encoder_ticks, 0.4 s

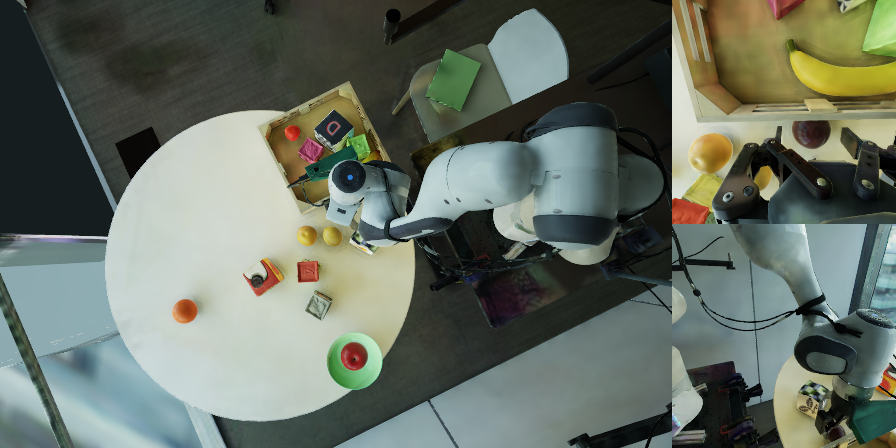R joints -29 18 -1 -135 4 153 -123, 436 -256 42, 0 0 -100, -100 -1 0, 77. Camera 526 -136 1250, -2 -6 -100, -91 42 0
1718,2258,2034,508,2094,3793,652,77

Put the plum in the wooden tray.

1715,2303,2038,520,2099,3826,647,77
